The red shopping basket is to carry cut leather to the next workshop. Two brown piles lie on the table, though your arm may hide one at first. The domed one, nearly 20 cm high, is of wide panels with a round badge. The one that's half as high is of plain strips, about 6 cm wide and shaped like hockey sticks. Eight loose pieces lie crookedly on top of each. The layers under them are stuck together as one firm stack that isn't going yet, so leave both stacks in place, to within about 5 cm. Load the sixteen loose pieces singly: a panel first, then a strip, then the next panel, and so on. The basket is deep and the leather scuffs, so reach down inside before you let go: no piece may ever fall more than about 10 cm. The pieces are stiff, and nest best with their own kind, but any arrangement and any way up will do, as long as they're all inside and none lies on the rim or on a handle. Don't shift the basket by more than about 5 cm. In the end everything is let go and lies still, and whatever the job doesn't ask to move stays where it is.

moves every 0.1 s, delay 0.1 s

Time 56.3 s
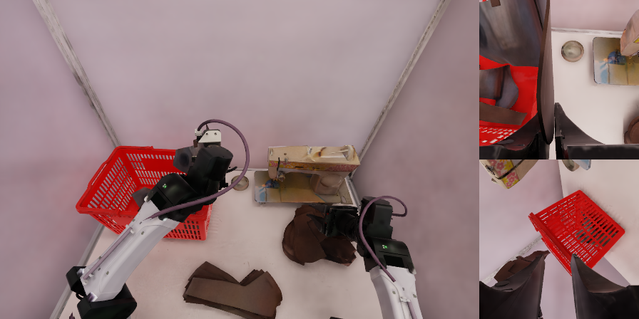C545 R556652345472556578488579440025 L478624363498542591600500503002

R544536482513514481500 L445561503466509528498
R543536483512514481500 L448567506465509527498
R541536485512514481500 L449571508464509527498
R541535487511515482500 L448570509465508526498
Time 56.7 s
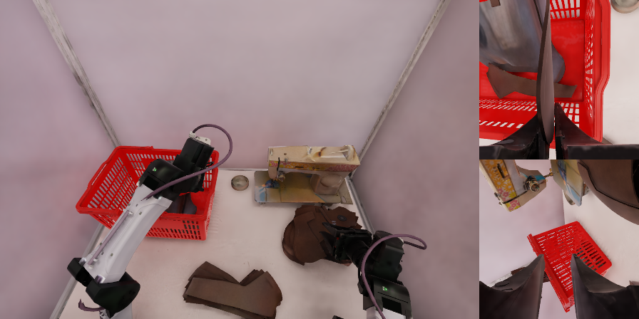C545 R568663337491546588492588453025 L459640367488566574597525494002

R539534492511515483500 L447569512466509526498
R537532495511514483500 L447570516466509526498
R533531503508512486500 L452568519469510525498
R528529508506510488500 L458565521472510522498
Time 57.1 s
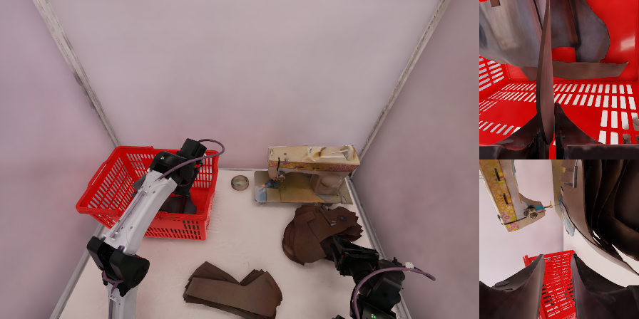C545 R578675332512534593498594466025 L440665373471583547586545475002

R522518515504507491500 L468552520479510519498
R519509518504506492500 L475541518484509517498
R515506518501504494500 L482527515490507514498
R510511517498502497500 L486519514493505511498
